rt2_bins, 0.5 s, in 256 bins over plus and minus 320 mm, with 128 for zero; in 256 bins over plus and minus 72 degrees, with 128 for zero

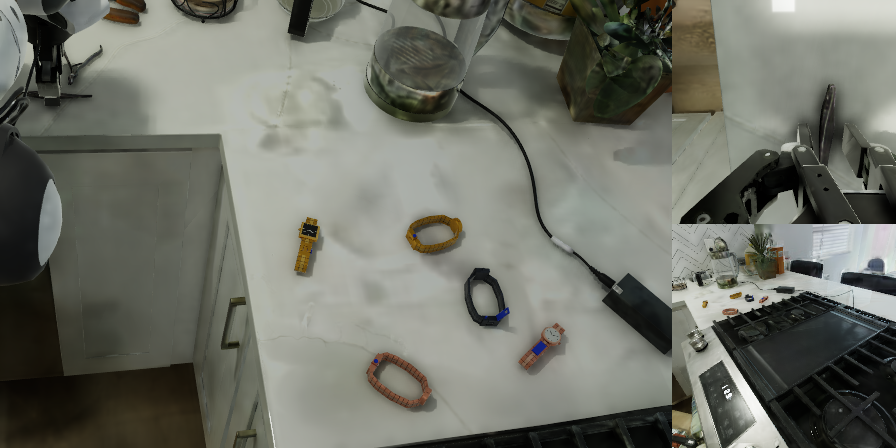R 558 518 14, 0 0 -100, 63 77 0, 30. Camera 75 -217 869, 56 28 -78, 64 -74 20

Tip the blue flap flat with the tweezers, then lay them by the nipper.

0 128 128 128 128 128 128 169
